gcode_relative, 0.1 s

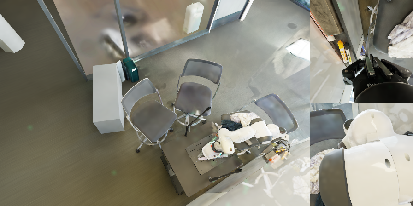R 621 -204 143, 33 -18 -93, 14 98 -14, 14. Camera -826 -131 1980, 20 44 -87, 91 -42 0

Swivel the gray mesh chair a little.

G91 G1 X6.7 Y2.2 Z-0.1 A0.1 B0.0 C0.3 S15.0
